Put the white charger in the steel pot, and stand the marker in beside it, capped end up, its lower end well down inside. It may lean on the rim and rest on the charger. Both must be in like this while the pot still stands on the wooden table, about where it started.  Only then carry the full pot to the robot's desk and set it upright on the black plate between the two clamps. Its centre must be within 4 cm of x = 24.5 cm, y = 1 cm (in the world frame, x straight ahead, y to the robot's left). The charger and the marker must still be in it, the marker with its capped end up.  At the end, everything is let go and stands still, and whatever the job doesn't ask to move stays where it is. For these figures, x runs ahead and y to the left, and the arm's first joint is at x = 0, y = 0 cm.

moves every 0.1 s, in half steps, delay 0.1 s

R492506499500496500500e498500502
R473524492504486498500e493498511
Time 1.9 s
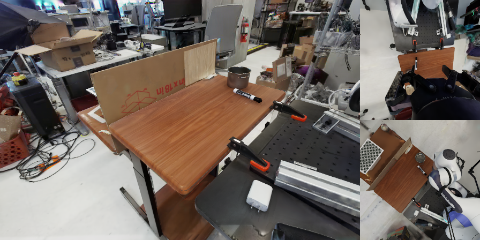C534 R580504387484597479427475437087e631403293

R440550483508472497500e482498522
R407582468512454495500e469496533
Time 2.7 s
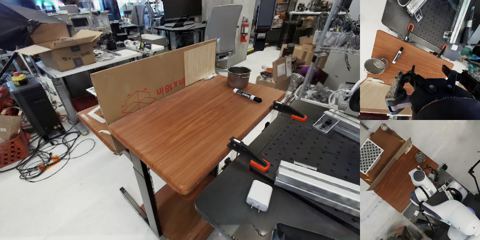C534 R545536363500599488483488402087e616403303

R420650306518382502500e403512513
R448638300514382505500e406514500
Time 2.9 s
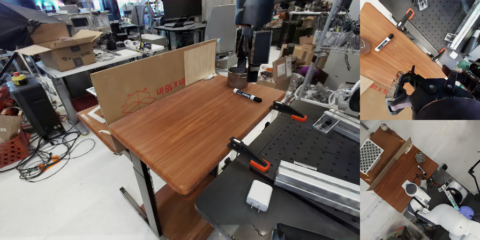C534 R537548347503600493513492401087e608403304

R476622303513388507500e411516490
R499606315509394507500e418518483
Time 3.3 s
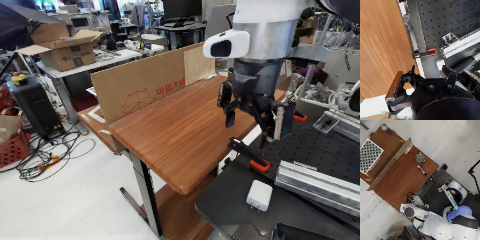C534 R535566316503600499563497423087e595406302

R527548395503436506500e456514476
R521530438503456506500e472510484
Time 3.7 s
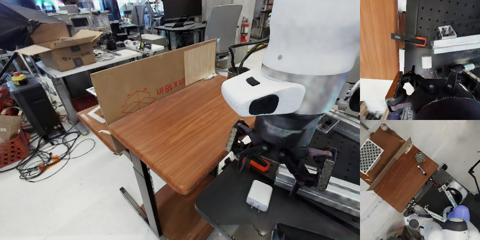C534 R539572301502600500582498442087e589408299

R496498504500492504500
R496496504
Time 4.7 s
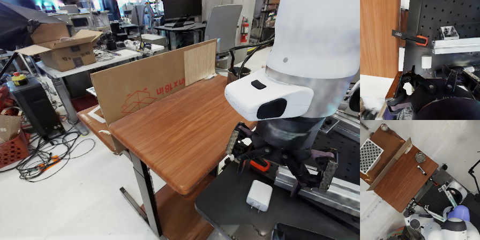C534 R538572302500600500584500445087e589408299

hold
R500508504
R499518508500498500500
R499530508
R499542508
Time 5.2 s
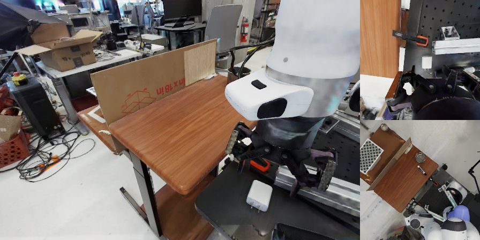C534 R538573303499600500584501446087e588408299

R499546506
R496548504
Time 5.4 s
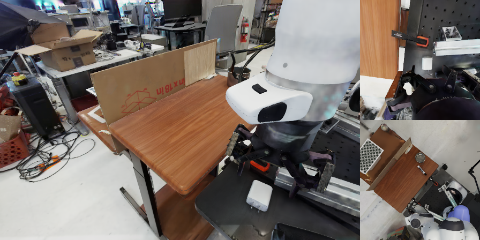C534 R539575303499600500584501446087e585410299

R492542505
R490534503
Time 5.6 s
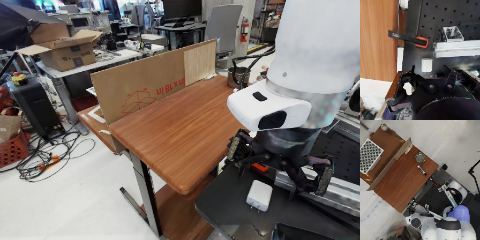C534 R539578303499600500584500446087e582411300

R488526503
R488518503
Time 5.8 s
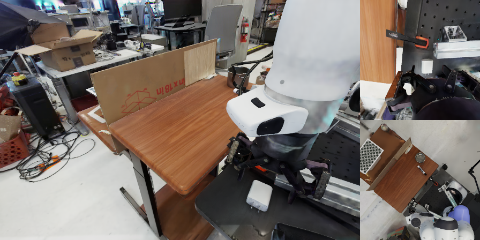C534 R539579303500600500584500446087e579412300

R490512503500498500460
R490510503500498500460
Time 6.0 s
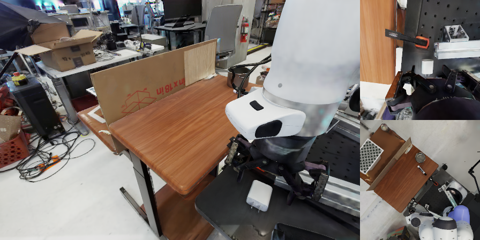C534 R539580303500600500584500446084e578413300

R492508503500498500460
R492508501500500498460
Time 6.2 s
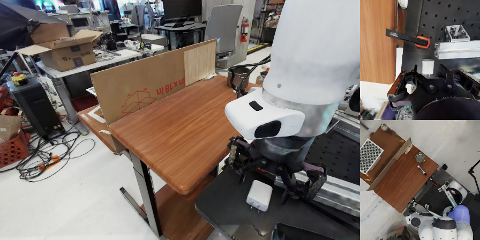C534 R539580303500600500584500446064e578413300

R494506501500500498460
R498504500500500498460
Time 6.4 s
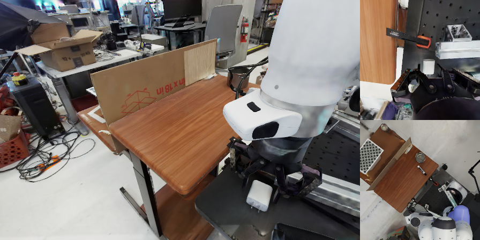C534 R538581303500600500584500446045e577414300

R500502500500500498460
R502502500500500498462
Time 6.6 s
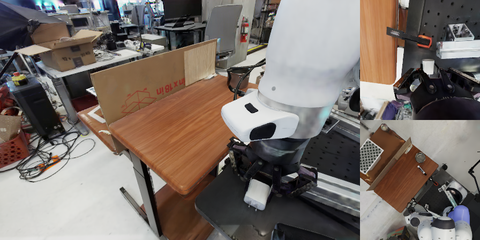C534 R538581303500600500584500446038e577414300

R502502500500500498462
R502502500500500498462
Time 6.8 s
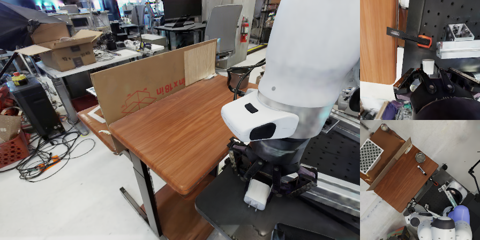C534 R538581303500600500584500446038e577414300

R502472500
R504444500
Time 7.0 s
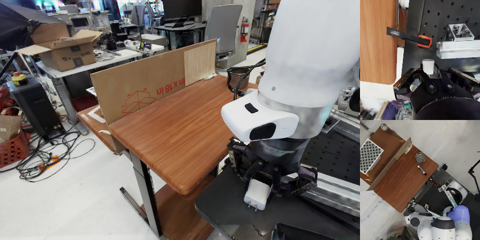C534 R538581303500600500584500446038e577414300

R504394502
R504350504500502500490
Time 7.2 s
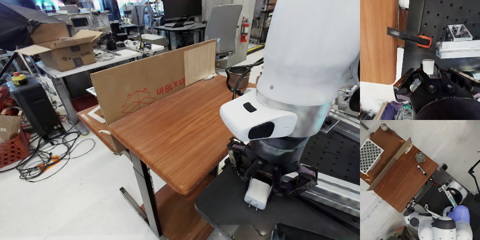C534 R538578303502600500584498446038e582411300

R511328537500520502490
R524322568500536504490
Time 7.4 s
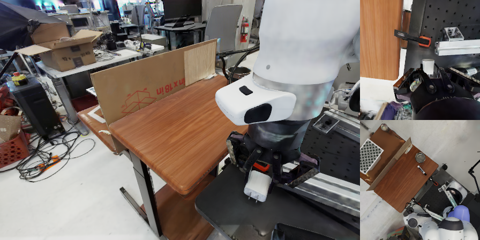C534 R536568305503600500584497445038e593407299

R542360611501558506490
R552400636503574506490
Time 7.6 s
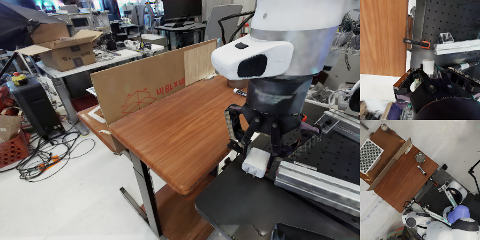C534 R536556313502600500576498435038e607403299

R556440650502584504490
R554464652502588502490
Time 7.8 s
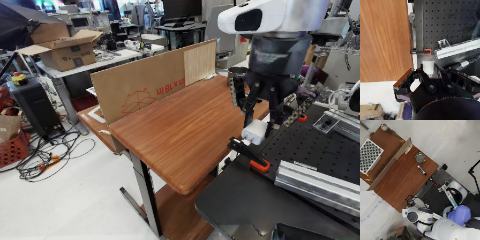C534 R540551326501600500561500421038e615402299

R546474651500588500490
R536474653500588500490
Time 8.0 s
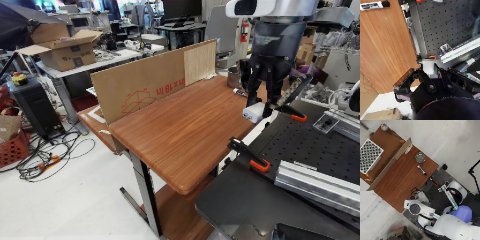C534 R544549338500600500542500409038e618402300

R528474656500588498490
R524476658500590498490
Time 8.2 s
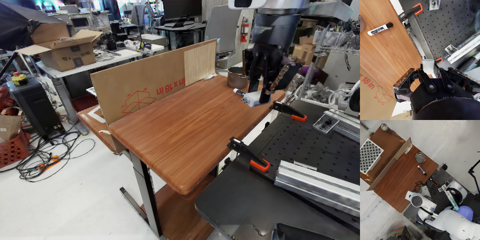C534 R547547351499600500521500402038e617402301

R522480659500590496490
R520484661498590496490
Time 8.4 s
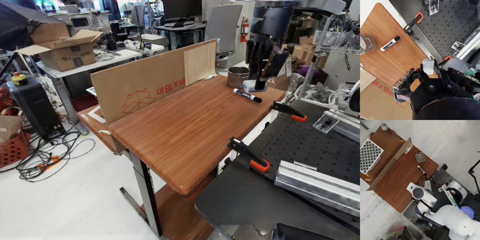C534 R549545363499600501498501400038e615403304

R518486659498590498490
R514486659496590498490
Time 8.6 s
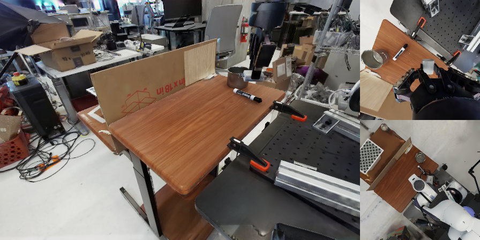C534 R553544377500600502475502403038e612403307

R510490658496590500490
R506494658496590500490
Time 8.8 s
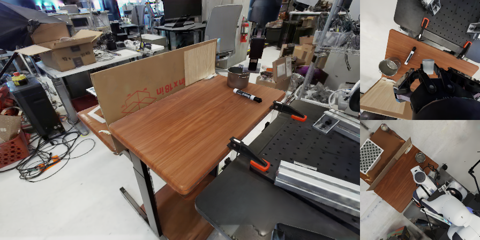C534 R555542390500600502454502411038e609405312

R504508658494588501490
R502520658494586501490
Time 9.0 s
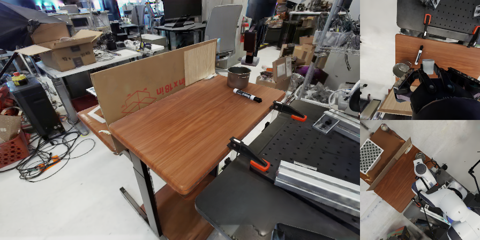C534 R558542402500600502436502424038e604407317

R500542653494578501490
R497558647494570501490
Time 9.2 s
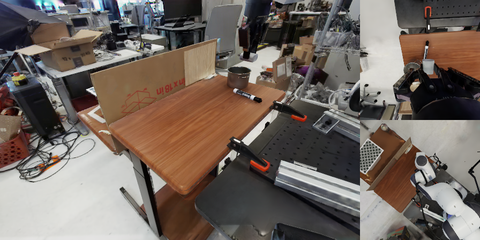C534 R560543414501600502421502438038e599410324

R490566617494556503490
R486568592496542502490
